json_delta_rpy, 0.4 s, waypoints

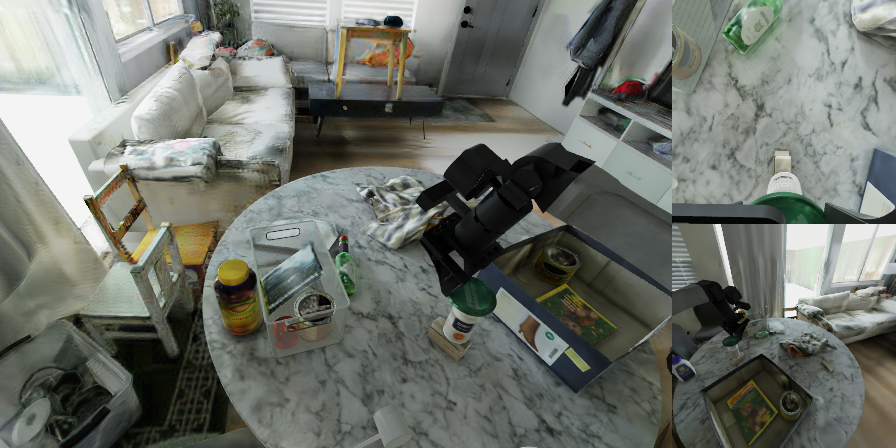R 450 18 170, 33 1 -94, 4 -100 0, 70. Camera 295 453 604, 59 -51 -63, -61 -79 6

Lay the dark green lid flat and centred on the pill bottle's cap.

{"arm": {"position": {"x": 1.3, "y": 0.1, "z": -13.1}, "rotation": {"roll": -0.4, "pitch": 1.6, "yaw": 0.0}, "grip": 0.92}}
